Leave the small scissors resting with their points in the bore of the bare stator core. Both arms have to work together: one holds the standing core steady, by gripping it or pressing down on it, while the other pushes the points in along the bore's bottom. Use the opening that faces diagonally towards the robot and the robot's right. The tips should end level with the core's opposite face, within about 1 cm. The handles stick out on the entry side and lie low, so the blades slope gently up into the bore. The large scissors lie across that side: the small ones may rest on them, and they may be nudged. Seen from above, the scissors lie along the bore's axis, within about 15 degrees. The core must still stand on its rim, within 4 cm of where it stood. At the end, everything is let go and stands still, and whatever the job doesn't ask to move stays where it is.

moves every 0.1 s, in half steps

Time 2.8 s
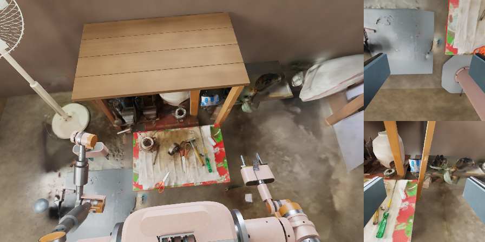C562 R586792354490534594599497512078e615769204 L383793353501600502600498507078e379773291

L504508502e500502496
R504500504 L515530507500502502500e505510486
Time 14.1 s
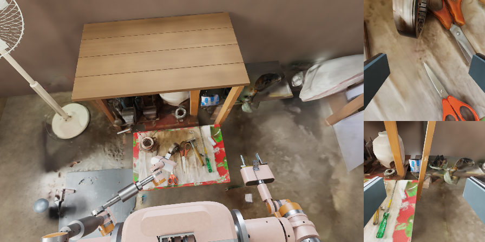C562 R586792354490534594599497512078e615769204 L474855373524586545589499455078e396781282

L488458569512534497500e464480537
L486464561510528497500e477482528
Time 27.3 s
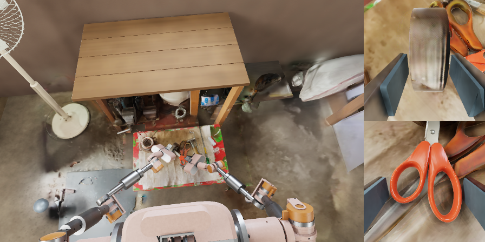C562 R498877376448575541562499579076e589784293 L476861391534581547580501440043e404775293

R498498500500500500506 L502500500500500500507
hold
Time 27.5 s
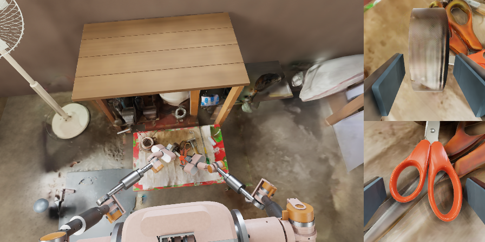C562 R498877376448575541562499579078e589784293 L476861391534581547580501440047e404775293

hold
hold
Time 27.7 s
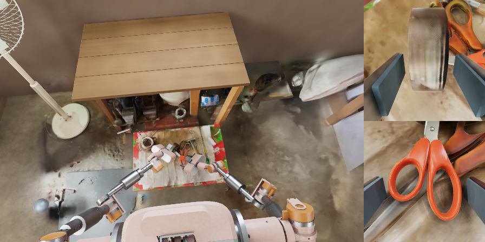C562 R498877376449575541562499579078e590785293 L476861391534581547580501440047e404775293

R504480498 L493484489500500500523
R504460496 L486466481500500500523
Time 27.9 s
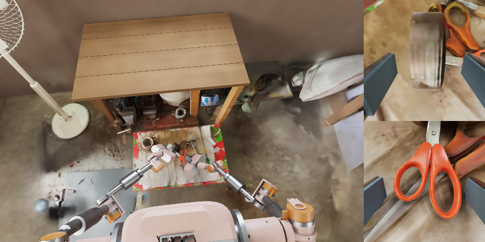C562 R498875375448575541562500578078e591785292 L476859390534581547580501440067e402776292

R513436493 L478448472500502500507
R517420490 L473440465
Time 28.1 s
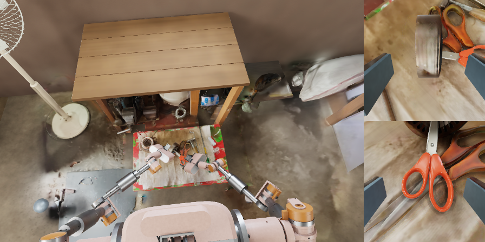C562 R499868374448575541562500579078e595785290 L473853387534581547580501439070e397777289

R521422490 L477444468
R519432490 L480452472
